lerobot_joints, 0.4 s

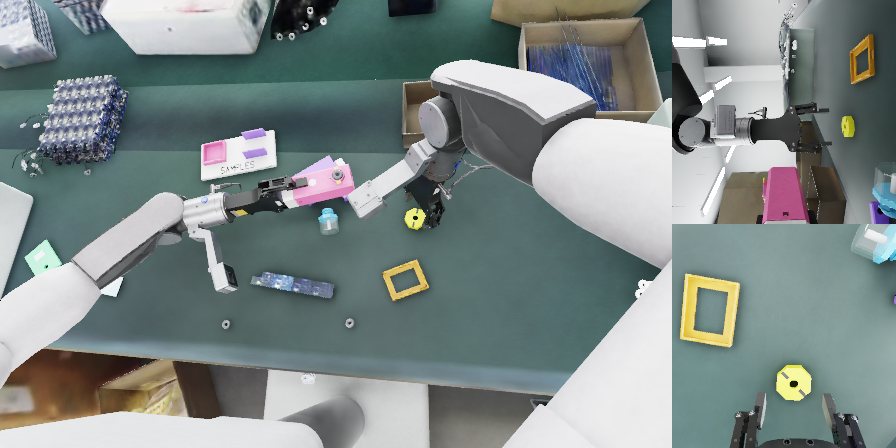R joints 96 42 -129 -81 23 -3 57, 423 -212 52, -9 15 -98, 87 50 0, 54. L joints -33 35 63 -68 65 -42 35, 430 -14 129, 22 -98 1, 1 -1 -100, 40. Camera 152 -204 737, 33 19 -92, 6 -98 -18
{"right_j1.pos": 95.5, "right_j2.pos": 42.0, "right_j3.pos": -128.6, "right_j4.pos": -81.0, "right_j5.pos": 23.3, "right_j6.pos": -2.7, "right_j7.pos": 56.8, "right_grip.pos": 76, "left_j1.pos": -33.0, "left_j2.pos": 35.0, "left_j3.pos": 62.7, "left_j4.pos": -67.9, "left_j5.pos": 65.0, "left_j6.pos": -42.1, "left_j7.pos": 35.2, "left_grip.pos": 57}

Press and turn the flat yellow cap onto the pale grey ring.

{"right_j1.pos": 92.8, "right_j2.pos": 42.1, "right_j3.pos": -126.4, "right_j4.pos": -80.4, "right_j5.pos": 21.5, "right_j6.pos": -2.2, "right_j7.pos": 56.6, "right_grip.pos": 77, "left_j1.pos": -33.0, "left_j2.pos": 35.0, "left_j3.pos": 62.7, "left_j4.pos": -67.9, "left_j5.pos": 65.0, "left_j6.pos": -42.1, "left_j7.pos": 35.2, "left_grip.pos": 40}
